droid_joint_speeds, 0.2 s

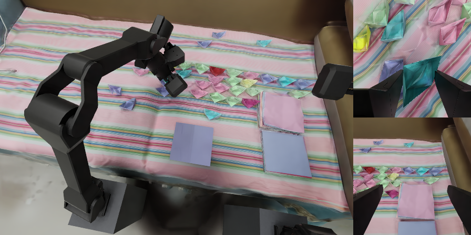R joints 0 69 73 -44 -1 1, 349 -277 288, 77 2 -64, 1 -100 -2, 86. L joints -15 117 90 -44 12 30, 441 129 74, 27 -29 -92, -73 -69 1, 40. Camera 52 45 600, 42 7 -91, 17 -99 0

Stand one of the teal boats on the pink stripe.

[0.00, 0.00, 0.00, 0.00, 0.00, 0.00, 0.00, 0.71, -0.60, -0.84, 0.24, -0.07, -0.17, 0.54]
